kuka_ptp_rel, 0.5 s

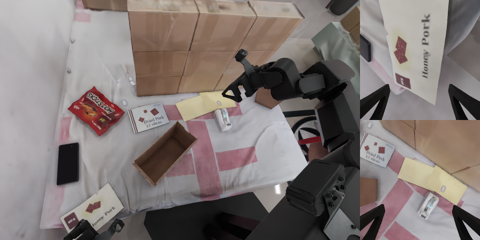R joints -73 56 70 -137 -63 -66 89, 481 -222 272, 46 9 -88, 20 -98 0, 99. L joints 46 -92 -100 120 6 -2 -33, 355 427 44, 51 8 -85, -85 -9 -52, 84. Torso joints 220. Base. Camera 338 208 711, 27 -37 -89, -56 -81 17

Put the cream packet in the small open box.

L: PTP_REL {A1 -11.86, A2 5.26, A3 -12.88, A4 -3.77, A5 -22.82, A6 38.51, A7 -5.82}
L: GRIP(84.8)
